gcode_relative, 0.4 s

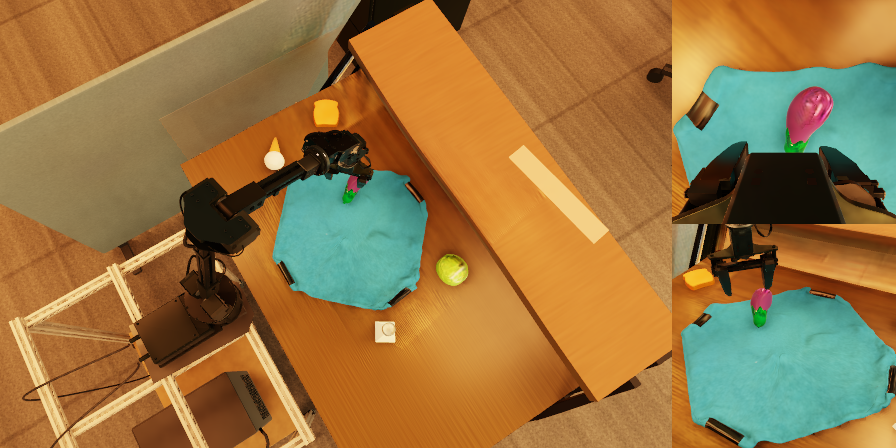R 336 68 75, 0 1 -100, 67 -74 0, 55. Camera 126 -223 986, 15 23 -96, 84 -54 0

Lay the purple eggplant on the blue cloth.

G91 G1 X7.9 Y15.7 Z0.3 A0.0 B0.0 C0.0 S55.8
